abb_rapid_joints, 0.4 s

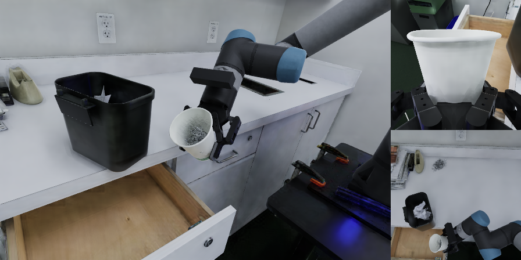R joints -157 -78 123 -133 -46 -84, 309 460 53, -29 64 -71, 94 31 -11, 66. Camera 30 754 329, 62 -61 -49, -66 -75 11
MoveAbsJ [-157.3,-78.1,122.6,-132.7,-45.8,-83.6], vmax, fine, tool0;
g_MoveTo 65.8;

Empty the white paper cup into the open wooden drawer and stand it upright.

MoveAbsJ [-146.2,-69.2,121.6,-159.1,-63.7,-58.0], vmax, fine, tool0;
g_MoveTo 65.9;
